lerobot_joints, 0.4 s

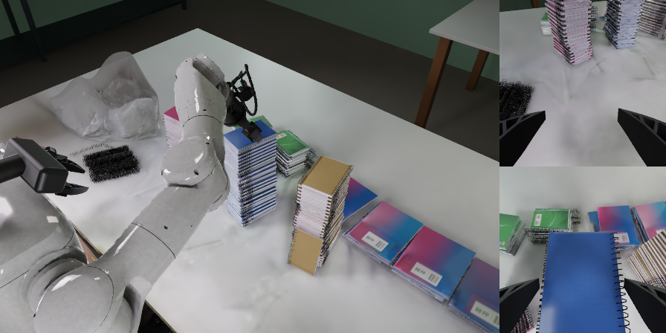R joints 12 -99 -10 -41 160 25 -75, 616 71 310, 55 -11 -83, -20 -98 0, 89. L joints 122 -79 -153 -121 2 29 -84, 258 408 154, 75 -33 -58, -40 -92 0, 90. Camera -70 -608 1038, 54 52 -66, 70 -72 -1
{"right_j1.pos": 11.8, "right_j2.pos": -99.4, "right_j3.pos": -9.8, "right_j4.pos": -41.1, "right_j5.pos": 159.8, "right_j6.pos": 24.8, "right_j7.pos": -75.2, "right_grip.pos": 99, "left_j1.pos": 122.1, "left_j2.pos": -79.0, "left_j3.pos": -152.7, "left_j4.pos": -121.1, "left_j5.pos": 1.7, "left_j6.pos": 29.0, "left_j7.pos": -83.5, "left_grip.pos": 100}

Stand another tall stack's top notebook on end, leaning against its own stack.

{"right_j1.pos": 11.8, "right_j2.pos": -99.4, "right_j3.pos": -9.8, "right_j4.pos": -41.1, "right_j5.pos": 159.8, "right_j6.pos": 24.8, "right_j7.pos": -75.2, "right_grip.pos": 91, "left_j1.pos": 122.1, "left_j2.pos": -79.0, "left_j3.pos": -152.7, "left_j4.pos": -121.1, "left_j5.pos": 1.7, "left_j6.pos": 29.0, "left_j7.pos": -83.5, "left_grip.pos": 100}
